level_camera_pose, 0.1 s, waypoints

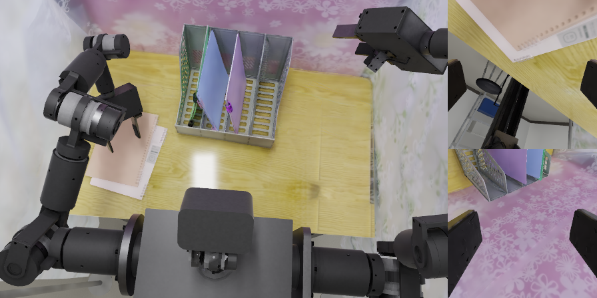R 256 650 427, -48 72 50, -78 -61 13, 65. L -298 1101 370, 11 82 -56, 76 29 58, 86. Camera 1239, 1 95 30, 100 -1 0
R564663357452572550422439513065 L426775342511582444576529558086

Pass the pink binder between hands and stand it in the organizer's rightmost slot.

R564662357452572550421439512064 L429778339505582443581530551086
